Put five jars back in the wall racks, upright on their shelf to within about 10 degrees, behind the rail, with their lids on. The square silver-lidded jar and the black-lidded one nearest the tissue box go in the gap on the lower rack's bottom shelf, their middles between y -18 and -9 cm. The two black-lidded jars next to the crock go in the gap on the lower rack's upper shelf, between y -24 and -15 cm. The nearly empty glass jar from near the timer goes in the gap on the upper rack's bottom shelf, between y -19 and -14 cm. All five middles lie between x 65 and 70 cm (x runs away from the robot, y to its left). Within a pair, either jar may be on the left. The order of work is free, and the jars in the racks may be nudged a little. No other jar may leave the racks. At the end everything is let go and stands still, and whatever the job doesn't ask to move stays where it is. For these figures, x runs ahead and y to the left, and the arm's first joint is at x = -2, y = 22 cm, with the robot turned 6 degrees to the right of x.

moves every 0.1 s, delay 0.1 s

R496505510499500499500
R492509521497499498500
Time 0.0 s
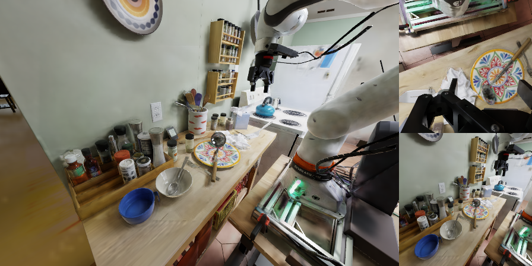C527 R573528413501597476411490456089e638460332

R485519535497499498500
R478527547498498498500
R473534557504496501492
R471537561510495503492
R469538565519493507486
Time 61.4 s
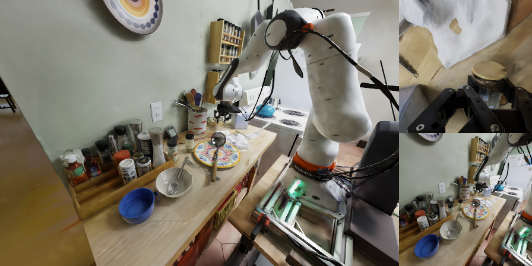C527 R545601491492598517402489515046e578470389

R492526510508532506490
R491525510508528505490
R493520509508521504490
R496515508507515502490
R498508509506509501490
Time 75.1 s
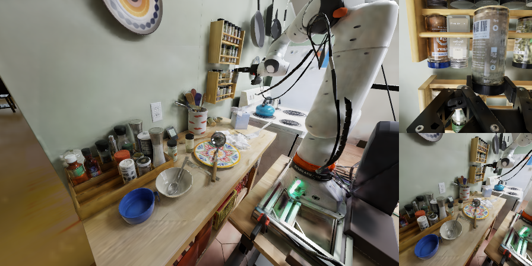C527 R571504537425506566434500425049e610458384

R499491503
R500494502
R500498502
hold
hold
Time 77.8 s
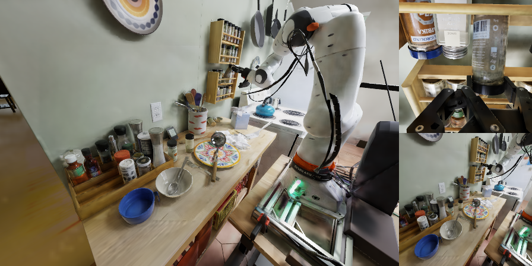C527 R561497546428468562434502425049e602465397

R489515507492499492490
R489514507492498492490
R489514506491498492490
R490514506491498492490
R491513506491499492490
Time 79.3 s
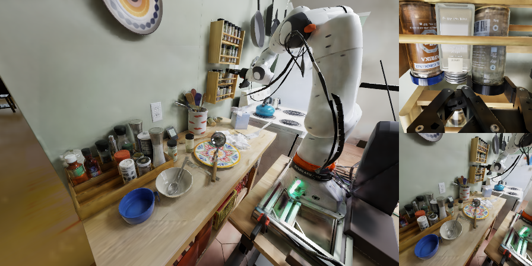C527 R558505550425489565434502425049e600466398

R499498497
R500498497
R500499498
R501500498
R500501498
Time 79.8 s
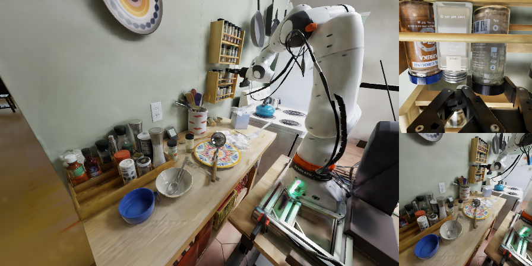C527 R557505550425491565434501425049e600465397

R500501498
R500501498
R500501498
hold
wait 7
R500500500501500500514
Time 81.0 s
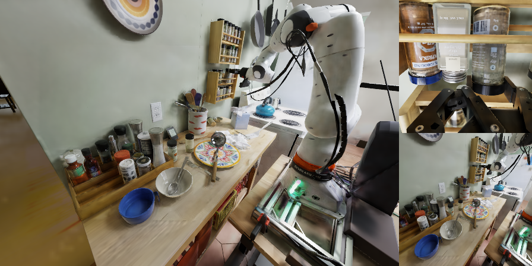C527 R557505549425491565434501425049e600465397

R500500500501500500508
R500500500501500500508
hold
hold
R500503500
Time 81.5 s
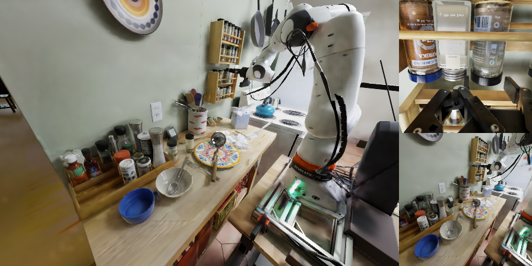C527 R557504549425491565434501425057e600465397

R500503500
R500502501
hold
hold
R506498488501499503500
R512496475502499505500
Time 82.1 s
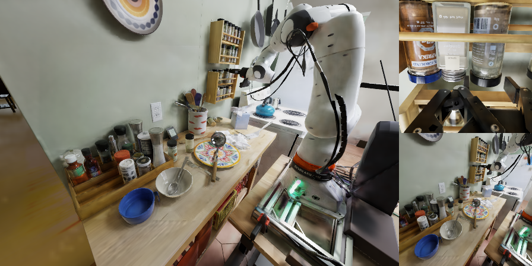C527 R557505549425491565435502424057e601464396

R528499464498500501500
R542501457494502497500
R548508453487502489500
R548514453480503482500
R541518457475504479500
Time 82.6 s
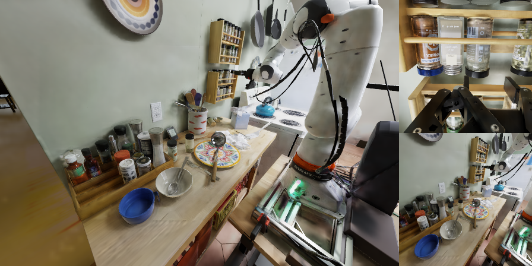C527 R567509538424499565435501424057e607460388

R534519462473505477500
R524523463472506477500
R518527464472507476500
R508534463473509476500
R501540463474511475500
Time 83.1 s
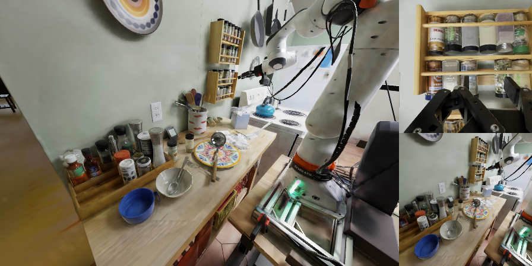C527 R577519523432544559433496426057e616455374

R488548467477514476506
R479554473479516478506
R470557480482519481505
R466559486485520483500
R464559493488523487500
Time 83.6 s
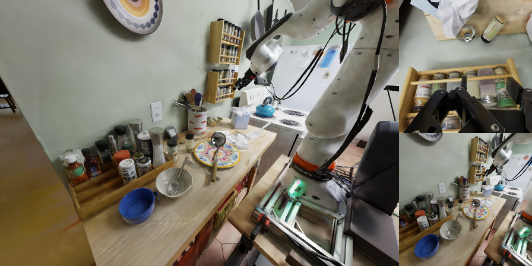C527 R568541508458579545424496435063e614454371

R462559497490525490500
R463561503493529494500
R464562508496531497500
R466566514499533500500
R466569518501534503500
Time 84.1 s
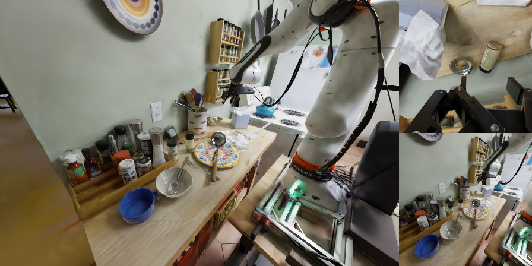C527 R553565501482590540408500460064e604457380

R467566523502525506500
R466560528502516508500
R468546532503504509500
R469534534502496510500
R474525528502491507500
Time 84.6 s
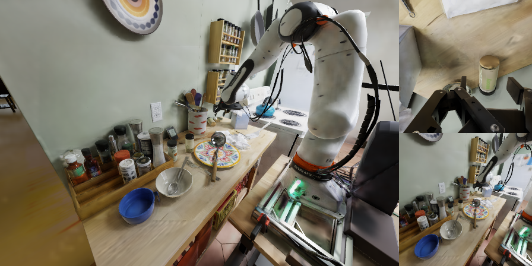C527 R542590501486590541402495479064e591466393

R480520523502490504500
R486511519503494502500
R489504516503497502500
R491499515503500503500
R493497515503501503500
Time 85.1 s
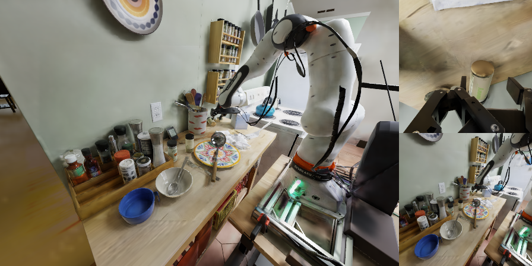C527 R537598504480590539405493468064e591471402

R495496516502502503500
R496497516502502503500
R496498513502501502500
R497500509
R498501504
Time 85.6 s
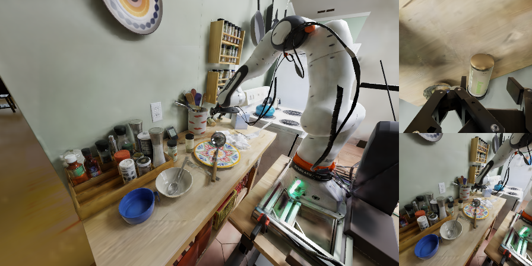C527 R536596507479589540405492469064e591472403

R498501501
hold
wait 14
R496509507501501500500
R492518516502502500500
R491527520
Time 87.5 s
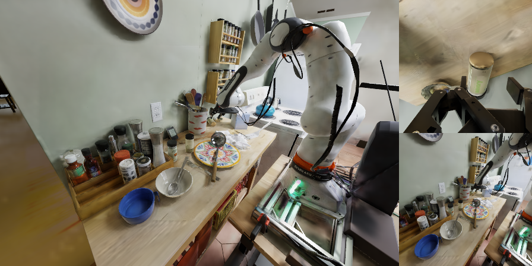C527 R535597508478589541406492468064e590473405

R490535522501503501500
R491537522500503502500
R492535521500503502500
R494529516500502501500
R496523511499502501500
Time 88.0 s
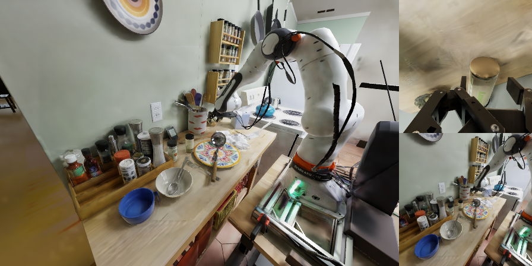C527 R533606512479589541405492468064e587479409

R497516509
R498510508
R498507507
R498506507
R498506506
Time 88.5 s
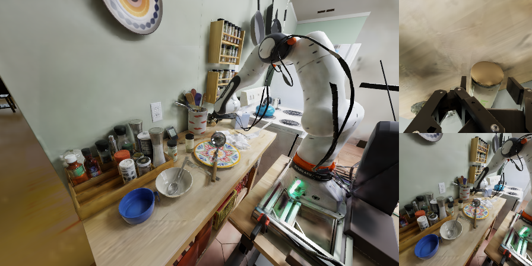C527 R533610513479589541405492469064e585482412

R499507506
R499507505
R499505504
R498503503
R498500501
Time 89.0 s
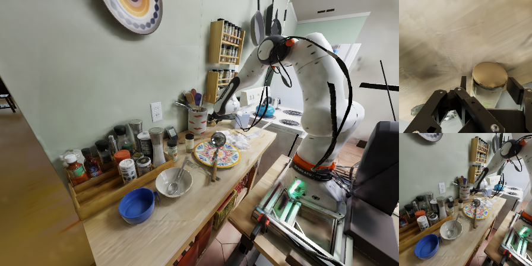C527 R533611514479589541405491470064e585483413

hold
hold
hold
hold
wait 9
R502499499
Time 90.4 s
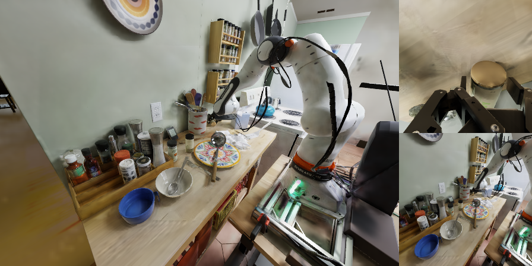C527 R532611514479589541405491470064e585484413

R502499499
R502499499500500500460
R501499499500500500460
R501499499500500500460
R501499498500500500460
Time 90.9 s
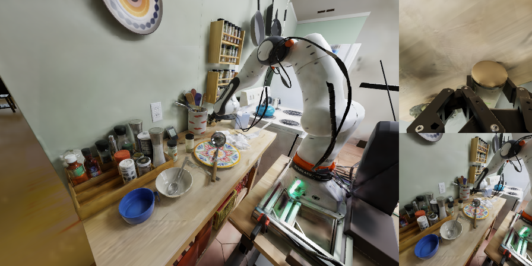C527 R533611515479589541405491470048e585484413

R500499498500500500460
R500499499500500500460
R500499500500500500460
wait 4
R504492488498499500490
R509484476496499500490
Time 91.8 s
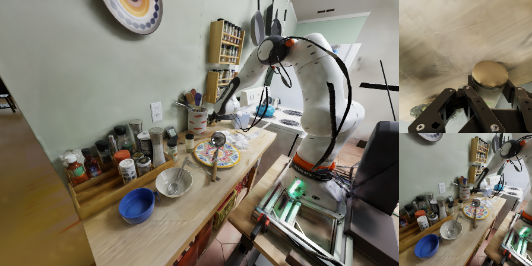C527 R533611514479589541405491470046e586483413

R511480469496504501490
R512478467496509501490
R510483466496517503490
R507489466497523504490
R506499465497527506490
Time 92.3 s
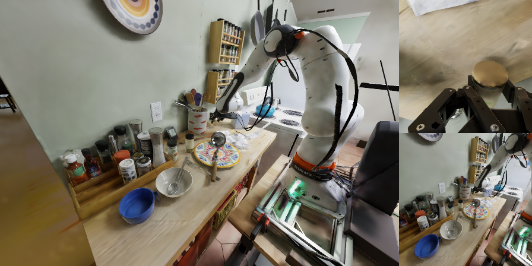C527 R536606505481590540403488480046e587476406

R505507466499530507490
R505514472501527507490
R506519478503525506490
R504515483505518504490
R502511487505513501490
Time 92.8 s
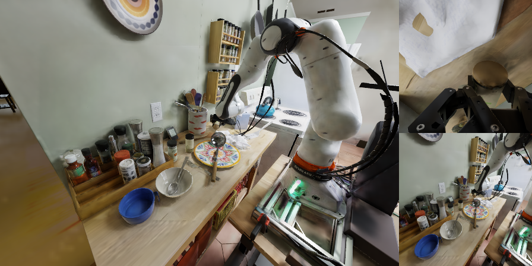C527 R538609492488589544403480513046e577474396

R500507495505507500490
R498502501504504499490
R499501506503502499519
R500501508502502499519
R499501508502501500519
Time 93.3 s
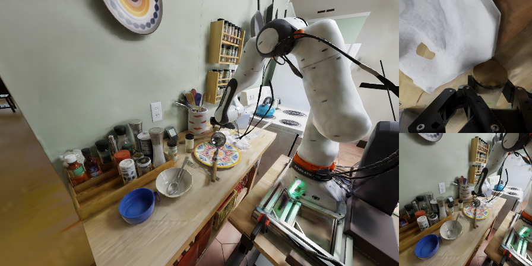C527 R538611488491588547404479520050e571475391

R498502508502501500511
R497502506
R497503505
R497503505
R498502504
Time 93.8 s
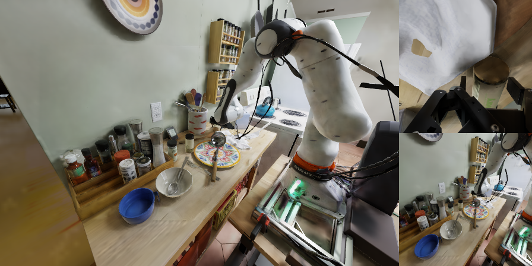C527 R538611489491587548405478522065e570476391

R500500503
hold
hold
hold
R503487490498498500500
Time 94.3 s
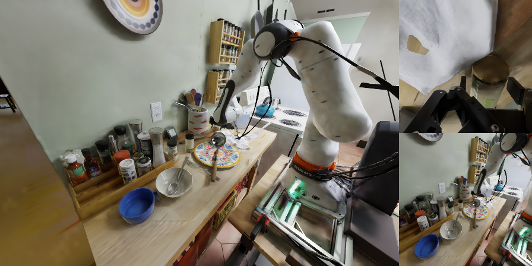C527 R538611490491587549404479521065e570477391

R506475481496496501500
R505465485493494503500
R504458487489494504500
R503469503485495507500
R502481518482496508500
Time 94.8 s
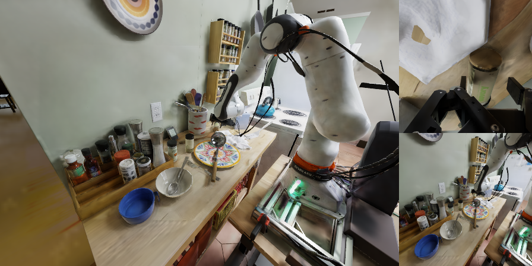C527 R538605490488588545404478518065e576473391

R503496529480497507500
R504506536480498506500
R502509535479497503500
R499511532477495501500
R498508529477494499500
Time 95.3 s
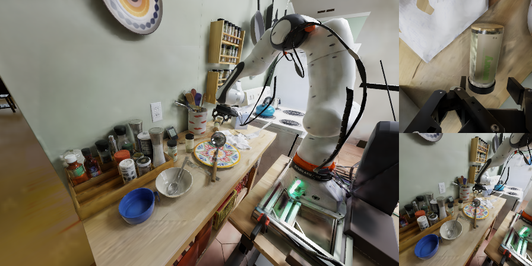C527 R542603500481595523405476520065e589472402

R500503529477494499500
R503498520479496500500
R506495513481498501500
R506496506487500501500
R503498502492500501500
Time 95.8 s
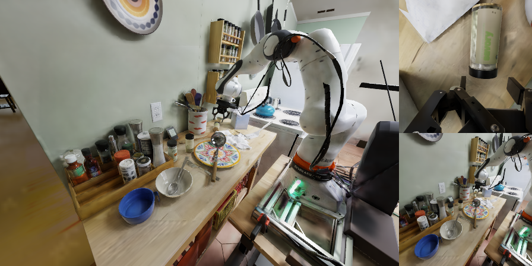C527 R543602507480598498404481520065e591479412

R500500499495500500500
R499501497496500500500
R500501497496500500500
R502500497497501500500
R503499499
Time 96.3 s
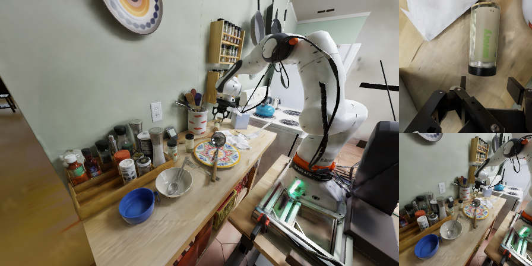C527 R543602508479598494404481520065e591481414

R503499499
R502500499
hold
hold
hold
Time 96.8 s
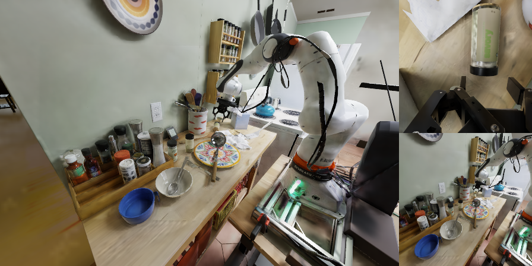C527 R544602508479597492404481520065e592481414

hold
hold
hold
hold
R501503498501500498500
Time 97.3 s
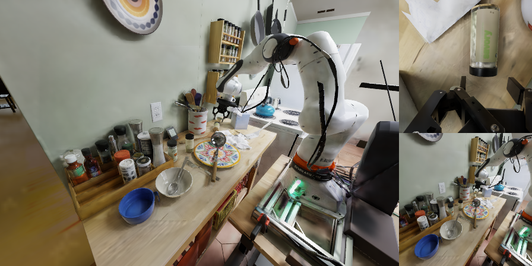C527 R543602508479597492404481521065e592481414

R500505495
R497512493
R493517491501498499500
R492522493
R491524496502499501500
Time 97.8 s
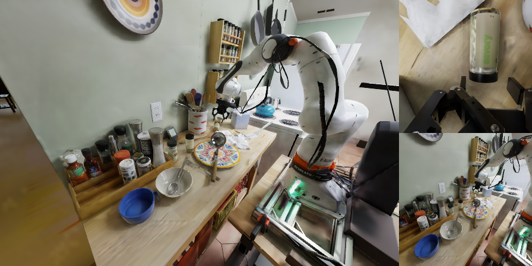C527 R542604506479597490404482521065e591482415

R496520498
R500515499502499500500
R502508501
R502503502
R501501503503499500500
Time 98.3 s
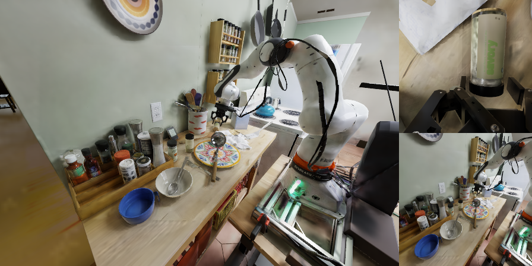C527 R541611504480597489404482521065e590485416

R501500503503499500500
R501500503503499500500
R501500503503499500500
hold
hold
R502501498
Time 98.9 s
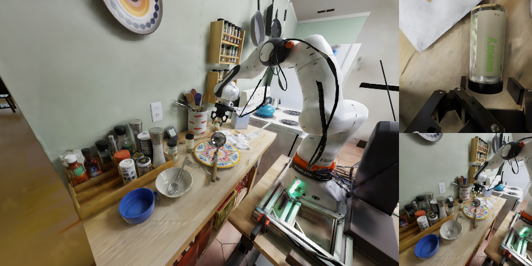C527 R541611505480597491404482521065e590485416

R502500498
R502499498
R501498499
R500498499
R500498499
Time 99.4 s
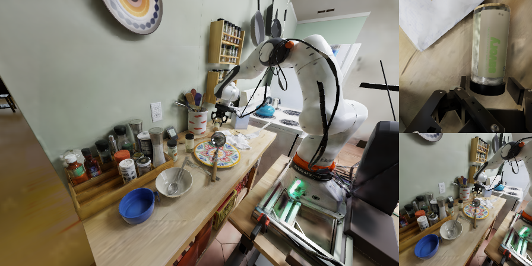C527 R541611505480598492404482519065e590485416

R500498499
R500498499
R500498499
R500498499
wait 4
R499501499
R499502499
hold
hold
hold
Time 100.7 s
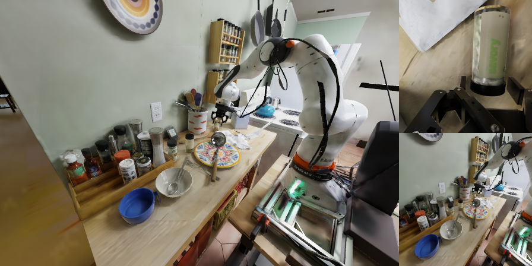C527 R541611504480598492404482519065e590484416

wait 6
R500501501500500500460
R500501501500500500460
R500501501500500500460
R500501501500500500460
R500501501500500500460
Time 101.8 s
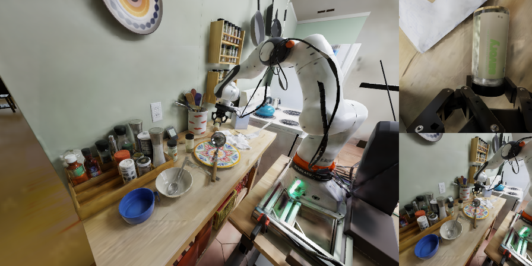C527 R541611504480598492404482520050e590484416

R500501501500500500460
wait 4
R505493494
R510484486
R514477479
R517470474
R518463471
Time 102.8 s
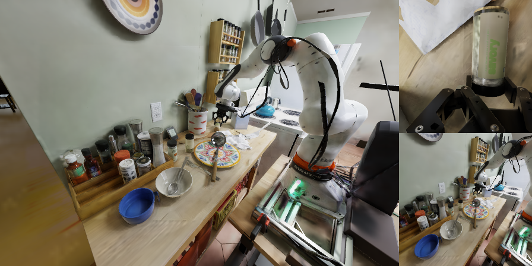C527 R543610502480598491404482519050e591482414

R519460469
R518461472499500501490
R517463475
R520452476500495499490
R524441475502489498490
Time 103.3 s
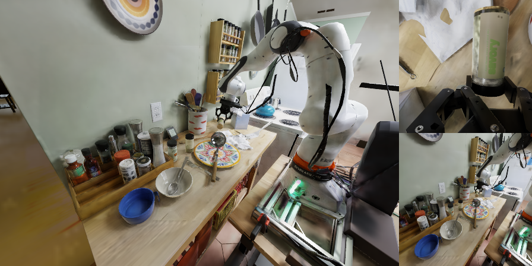C527 R548599496480598492404482519050e595472405

R526432480509480497490
R527429485515474495490
R525434489520472495490
R522441494524473496490
R519448500527474498490
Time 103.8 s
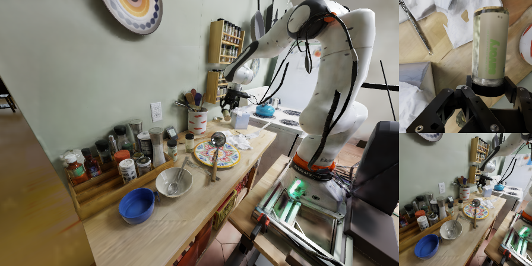C527 R553578495482598503402482491050e600462392

R517453504528476500490
R516454507529476502490
R514453510529477503490
R510451511528477507490
R507450513528477509490
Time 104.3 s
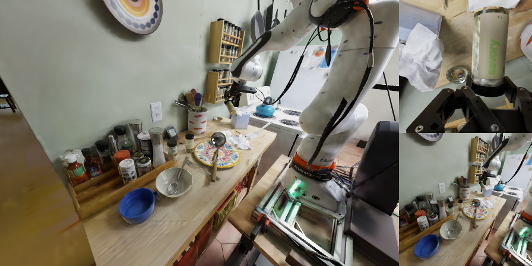C527 R557561500473591532411489456050e606456379

R504451513525479510490
R502461509519484507490
R499459510519483508490
R498457513520483511490
R496462512517486510490
